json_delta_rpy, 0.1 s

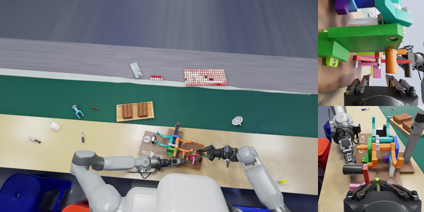R 329 -195 111, 12 74 -66, 99 -16 0, 9. L 272 -139 79, 16 -98 -9, -1 -9 100, 38. Camera 69 37 1256, 44 2 -90, 8 -100 1

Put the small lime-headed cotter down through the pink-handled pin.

{"right": {"position": {"x": 0.3, "y": 0.1, "z": -1.2}, "grip": 0.00}}
